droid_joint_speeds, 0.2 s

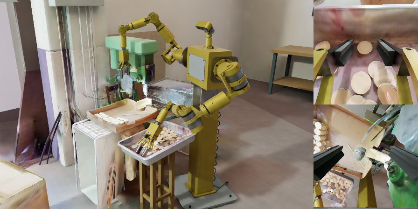R joints 53 74 69 69 -3 72 34, 441 -453 905, -1 -2 -100, -69 -72 2, 91. L joints 32 87 13 -77 -25 96 -117, 519 215 566, 62 27 -74, 29 -95 -10, 51. Camera 926 1687 1468, -31 -89 -34, -94 33 0

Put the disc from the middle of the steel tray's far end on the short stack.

[0.00, 0.00, 0.00, 0.00, 0.00, 0.00, 0.00, 0.00, 0.00, 0.00, 0.00, 0.00, 0.01, 0.01, 0.00, 0.45]
